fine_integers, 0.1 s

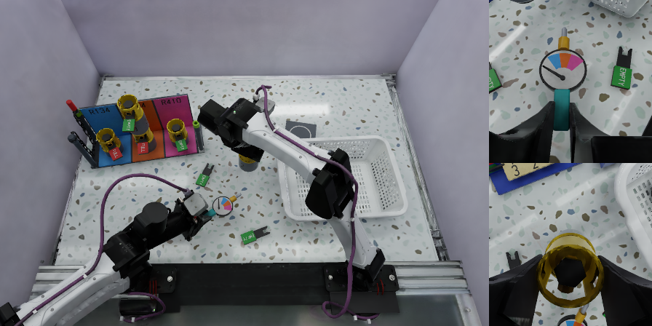R 336 -3 157, 51 -31 -80, -51 -86 1, 56. L 159 121 96, 55 -74 -37, -81 -59 -2, 18. Camera -165 19 967, 49 -1 -87, -1 -100 0
33646,-299,15651,27273,-7438,8962,5601,15854,12053,9558,20106,-10387,13732,1767

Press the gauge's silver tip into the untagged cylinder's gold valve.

33369,106,13691,26838,-7881,9656,4230,15005,13041,11596,20084,-10132,13704,0
